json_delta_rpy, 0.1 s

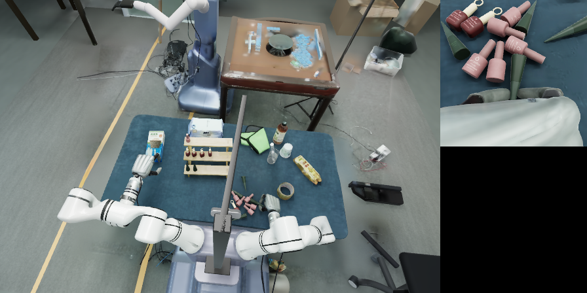R 277 -215 9, 12 59 -80, 98 -18 1, 10, tips -1 104 114, -12 119 139, -19 82 91, -37 86 78, -52 84 64. L 325 333 303, 46 -40 -79, 89 23 40, 26, tips -30 93 117, -27 116 153, -7 83 92, 3 93 75, 22 92 73. Camera -185 -1 1327, 54 4 -84, 10 -99 2

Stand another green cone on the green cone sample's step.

{"right": {"position": {"x": 0.2, "y": -1.1, "z": 0.0}, "grip": 0.00}, "left": {"grip": 0.33}}
